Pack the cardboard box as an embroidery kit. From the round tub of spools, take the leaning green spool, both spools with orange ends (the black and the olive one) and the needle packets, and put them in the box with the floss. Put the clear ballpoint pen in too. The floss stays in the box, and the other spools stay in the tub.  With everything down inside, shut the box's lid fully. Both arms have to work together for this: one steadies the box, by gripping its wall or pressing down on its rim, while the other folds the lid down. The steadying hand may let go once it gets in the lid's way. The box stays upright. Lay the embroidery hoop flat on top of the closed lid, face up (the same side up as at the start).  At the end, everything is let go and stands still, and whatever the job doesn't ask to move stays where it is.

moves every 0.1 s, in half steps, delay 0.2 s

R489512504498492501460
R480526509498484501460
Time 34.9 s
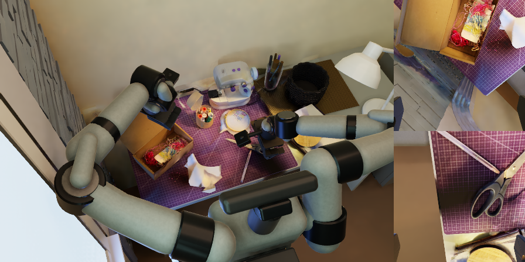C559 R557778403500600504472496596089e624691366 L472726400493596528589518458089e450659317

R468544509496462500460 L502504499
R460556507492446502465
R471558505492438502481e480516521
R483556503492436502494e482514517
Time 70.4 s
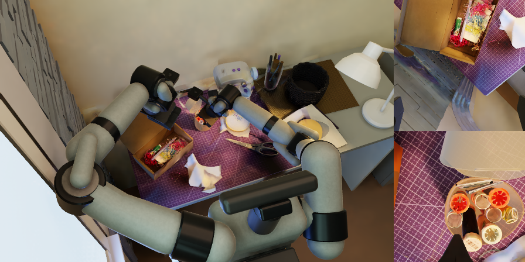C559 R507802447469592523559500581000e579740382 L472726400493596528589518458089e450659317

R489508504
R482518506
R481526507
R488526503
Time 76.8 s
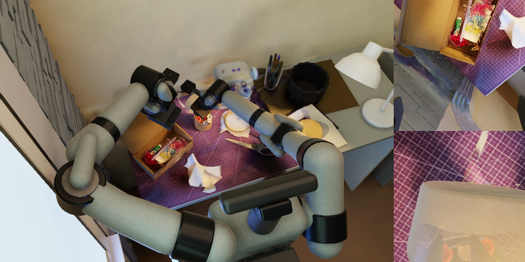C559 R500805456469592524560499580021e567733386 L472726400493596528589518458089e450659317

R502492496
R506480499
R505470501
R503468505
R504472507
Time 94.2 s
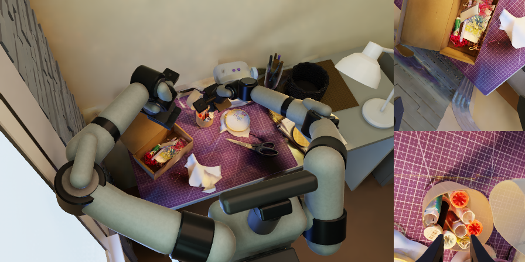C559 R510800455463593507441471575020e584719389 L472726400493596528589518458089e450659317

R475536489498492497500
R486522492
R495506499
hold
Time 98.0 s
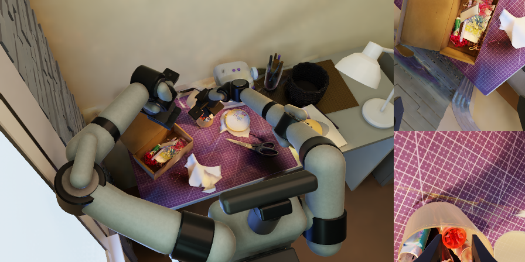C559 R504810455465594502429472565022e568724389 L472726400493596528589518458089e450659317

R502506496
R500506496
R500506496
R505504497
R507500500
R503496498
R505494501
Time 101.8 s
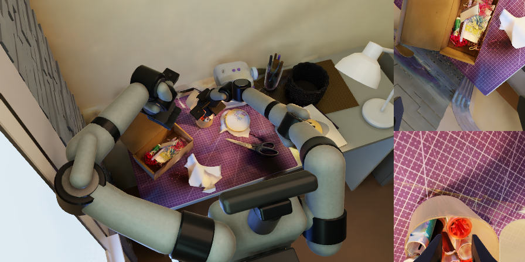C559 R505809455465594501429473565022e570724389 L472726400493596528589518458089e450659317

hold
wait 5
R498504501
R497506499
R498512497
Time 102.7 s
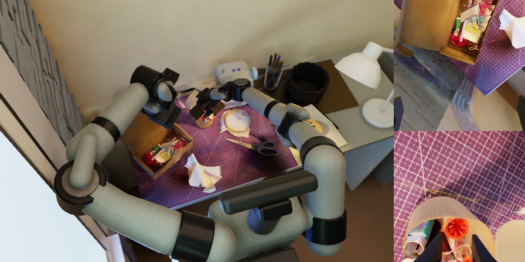C559 R505809455465594501429472565022e570724389 L472726400493596528589518458089e450659317

R494514497
R495514496
R495512496
R497506499
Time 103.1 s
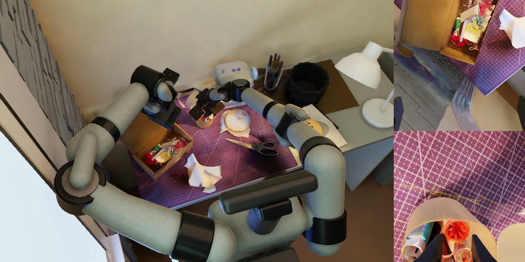C559 R504810455465594501429473565022e569724389 L472726400493596528589518458089e450659317

R497506499
hold
hold
hold
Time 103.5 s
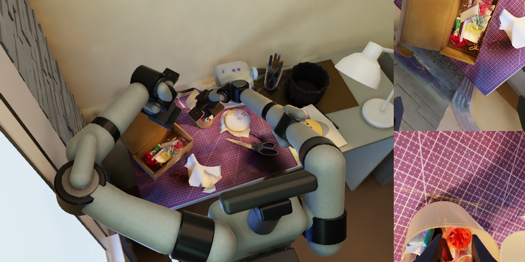C559 R504811455466594501429473565022e568724389 L472726400493596528589518458089e450659317

hold
hold
hold
hold
hold
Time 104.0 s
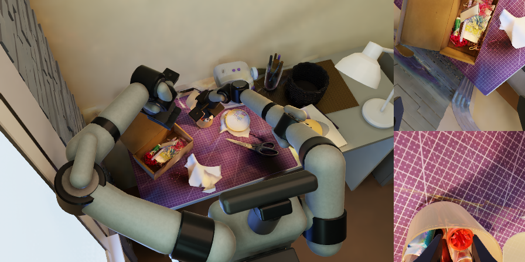C559 R504811455465594501429473565022e568725389 L472726400493596528589518458089e450659317

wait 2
R497500499
R496502498
R496502498500500500490
R499500498500502500490
R500500500500500500495
hold
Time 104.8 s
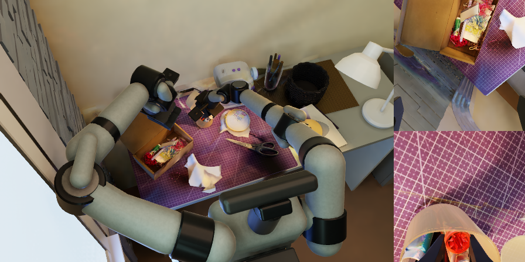C559 R503811455465594501429473565017e568725389 L472726400493596528589518458089e450659317

hold
R500492500499500498506
R501482502
R501476502
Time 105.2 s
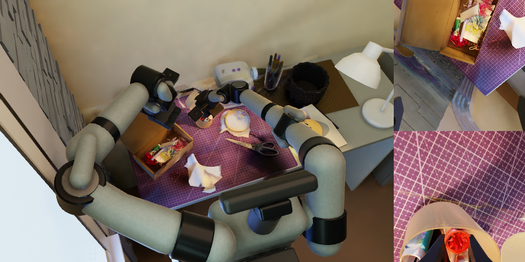C559 R503811454465594501429472565017e568724389 L472726400493596528589518458089e450659317

R509474508
R512486505
R508496502
R506500499
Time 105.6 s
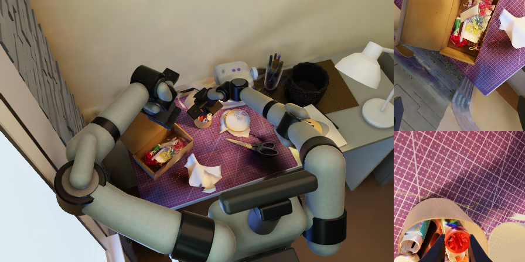C559 R503807455464593502429472565017e570723389 L472726400493596528589518458089e450659317

R503500498
R504500500
R504500500
hold
hold
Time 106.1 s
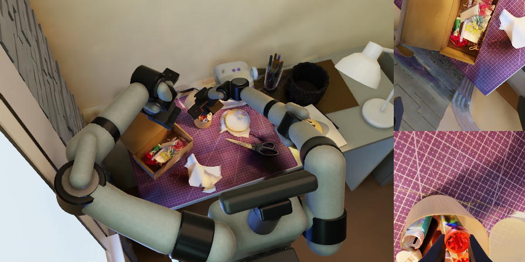C559 R503807455465594501429473565017e570723389 L472726400493596528589518458089e450659317

hold
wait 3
R500482500
R502462499
R505432504
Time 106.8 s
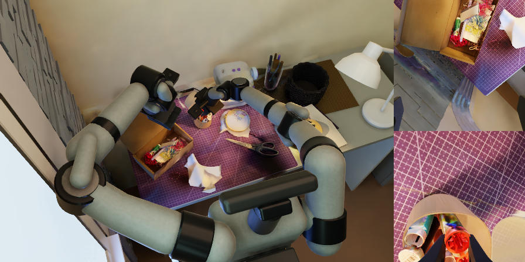C559 R503806454465594500429473566017e572722390 L472726400493596528589518458089e450659317

R512416509
R509424488499506503500
R505442465494510506500
R483470422483518515500
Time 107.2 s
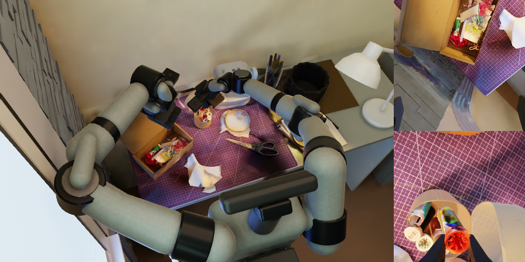C559 R503791454464593501431472566017e580717390 L472726400493596528589518458089e450659317

R465484400476530523500
R433508405470538531500
R416528424465542535500
R401556453465540532500
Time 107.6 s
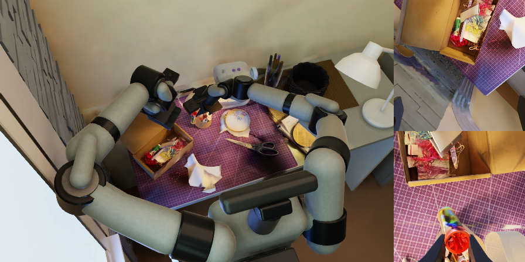C559 R497786438452588494445475580017e588716388 L472726400493596528589518458089e450659317

R386566471469534530500
R411578487480524521500
R444586491487514514500
R473566497495506507500
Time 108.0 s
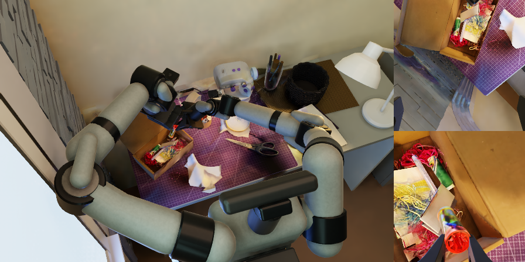C559 R477799430433573490473488596017e581731385 L472726400493596528589518458089e450659317

R489546502
R491518501504500502514
R495508499503500501509
R497502499503500501505
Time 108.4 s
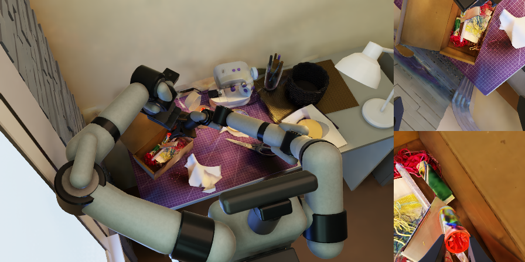C559 R474808430430571490476490597021e574737383 L472726400493596528589518458089e450659317

hold
hold
hold
hold
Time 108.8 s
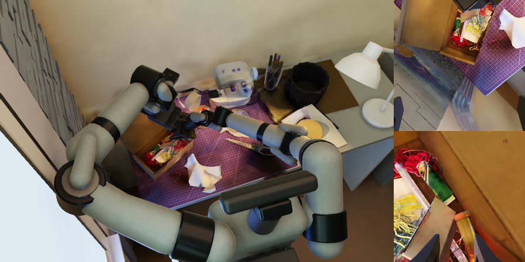C559 R474809430430571490476490597026e573738383 L472726400493596528589518458089e450659317

hold
hold
hold
R510482501
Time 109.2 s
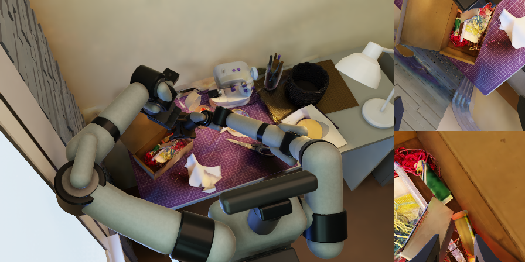C559 R474809431430571491477489597026e575737383 L472726400493596528589518458089e450659317

R520464502
R547438517497518495500
R576426532494536490500
R585438543492554486473
R586464549488566484473
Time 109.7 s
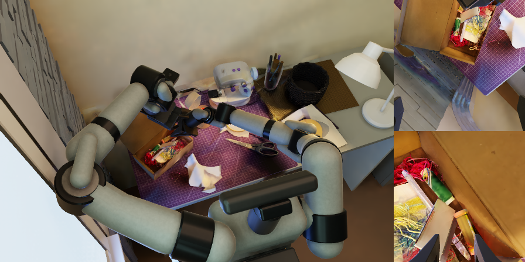C559 R479797431430572497487491599026e582735384 L472726400493596528589518458089e450659317

R577488545485570483487
R567498540485568483500
R563508540484568484500
R553510539484566488500
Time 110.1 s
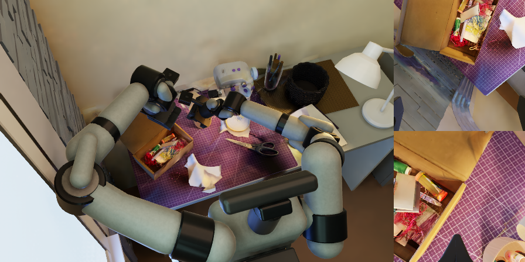C559 R494792442443579521529497596000e588734383 L472726400493596528589518458089e450659317

R541530543487554489500
R534554543488544491500
R512552528490526494500
R493540516495510499500
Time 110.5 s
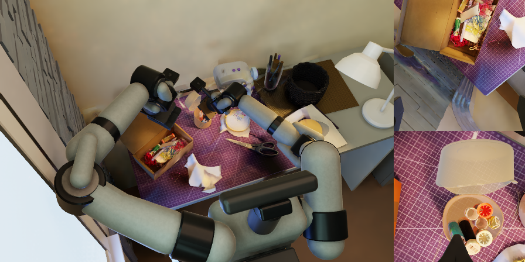C559 R506795453463586536568499574000e582742381 L472726400493596528589518458089e450659317

R488514507e476512495
R489498502e487512494
R493498495
R497502495
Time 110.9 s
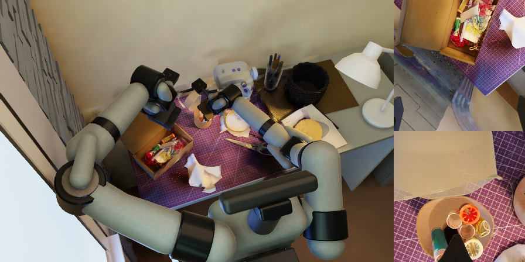C559 R507802457469587537574498567000e575744381 L472726400493596528589518458089e450659317

R500504496
R500502496
hold
hold
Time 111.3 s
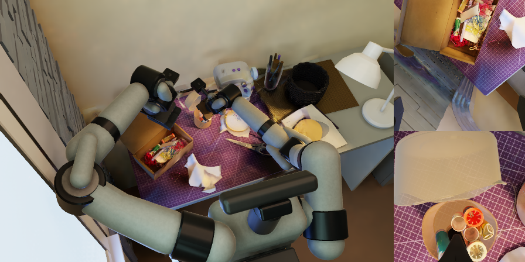C559 R506802456467587536574499568000e574745380 L472726400493596528589518458089e450659317

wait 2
R498506504
R493510508
R488518516
R480516521
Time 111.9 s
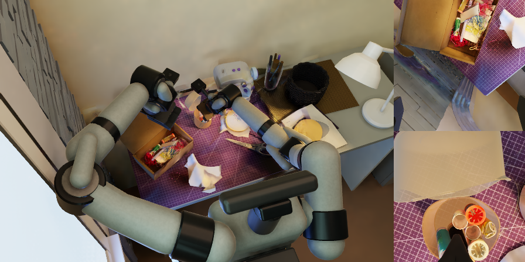C559 R506804456468588535574500568000e574744380 L472726400493596528589518458089e450659317

R482516513
R488516507
R492510502
R497508499e493510492
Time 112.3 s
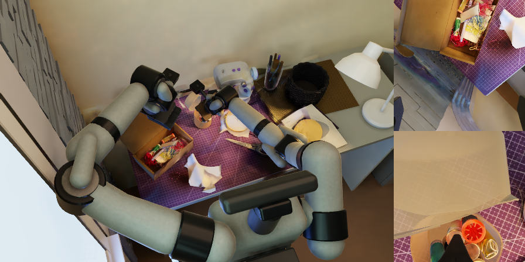C559 R504808459468588535574500567000e570743381 L472726400493596528589518458089e450659317

R500510496e496512493
R499510494
R501508495
R501508495
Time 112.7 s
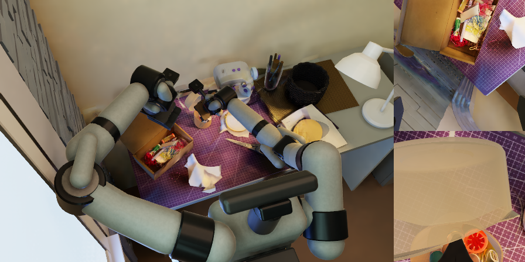C559 R503808460467587537574499568000e569744381 L472726400493596528589518458089e450659317

R501508495
R501508495
R501508495
R501508495
R501508495
R497506490
R491506484
R490506478
R492508475
R495508480
R500506488
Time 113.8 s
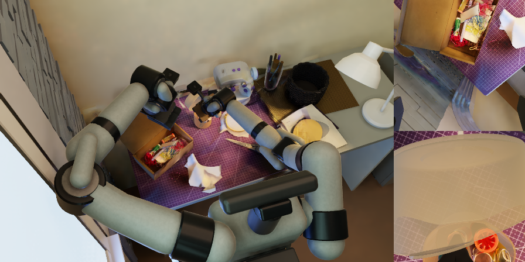C559 R501808457466587536573500568000e569745380 L472726400493596528589518458089e450659317

R508496498
R509488499
R514470508e504508495
R515452514e507506496
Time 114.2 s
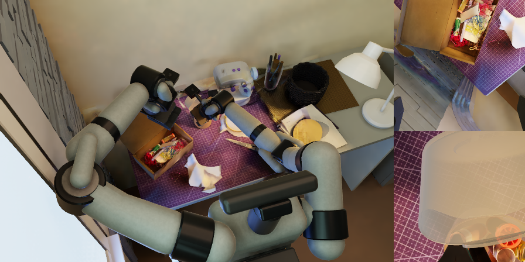C559 R500809454466588534573502568000e569747378 L472726400493596528589518458089e450659317

R524446521
R535450524
R557468530
R561480534
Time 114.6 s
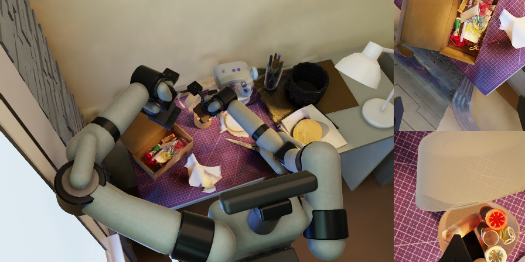C559 R505803455467588534573501568000e572748378 L472726400493596528589518458089e450659317

R534494527
R506498522
R490492515
R488484512
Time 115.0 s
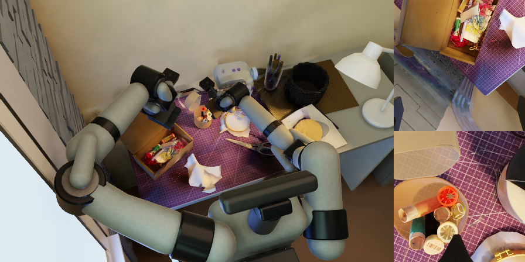C559 R514804458469589534574500568000e577746379 L472726400493596528589518458089e450659317

R491480512
R491482512
R493482511
R493482511
R496486509
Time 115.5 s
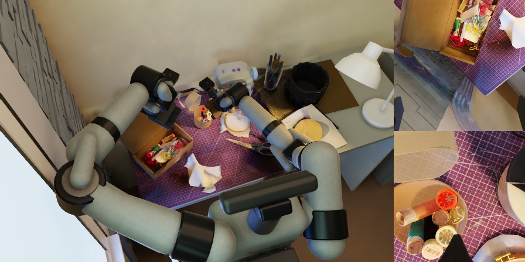C559 R514804459468589534574501567000e577746379 L472726400493596528589518458089e450659317

R497490506
R498494504
hold
hold
